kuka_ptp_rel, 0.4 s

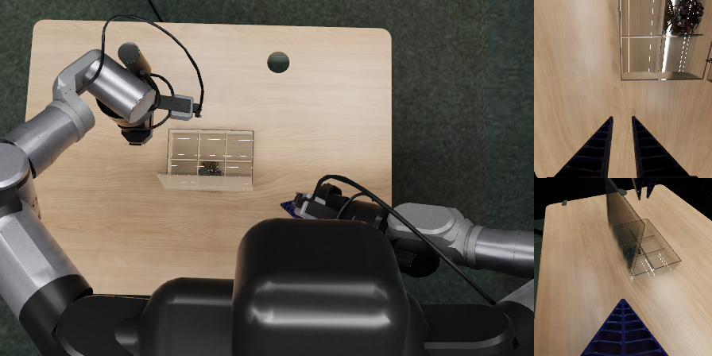R joints -38 -56 86 -108 22 7 -30, 241 -10 117, 25 79 -56, 95 -30 0, 0. L joints -60 54 -75 -73 78 59 144, 403 272 96, 1 -6 -100, -100 0 -1, 26. Camera 90 21 1403, 16 0 -99, 3 -100 0

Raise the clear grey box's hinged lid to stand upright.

L: PTP_REL {A1 0.34, A2 1.01, A3 0.28, A4 0.17, A5 0.71, A6 -0.17, A7 1.39}
L: GRIP(26.0)
